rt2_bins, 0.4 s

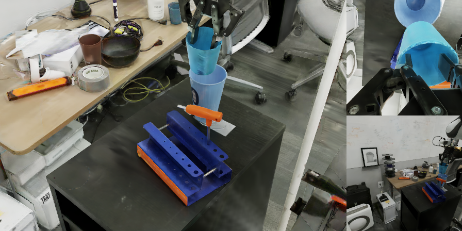R 517 -108 250, 6 12 -99, -99 -15 -8, 43. Camera 87 566 735, 46 -60 -65, -80 -60 0

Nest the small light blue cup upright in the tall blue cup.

0 126 108 118 139 134 122 64
